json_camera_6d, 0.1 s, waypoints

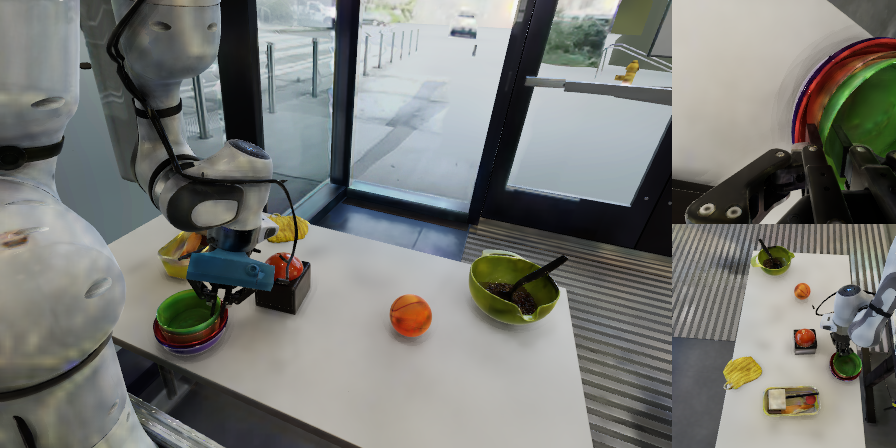R -234 170 749, -29 84 46, -95 -19 -24, 14. Camera 599, 3 -86 -50
{"arm": {"position": [-0.234, 0.170, 0.749], "rotation": [0.117, 0.504, -0.856, -0.951, -0.191, -0.242], "gripper": 0.014}}

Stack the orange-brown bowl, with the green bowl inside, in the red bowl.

{"arm": {"position": [-0.227, 0.128, 0.722], "rotation": [0.115, 0.501, -0.858, -0.953, -0.187, -0.237], "gripper": 0.020}}
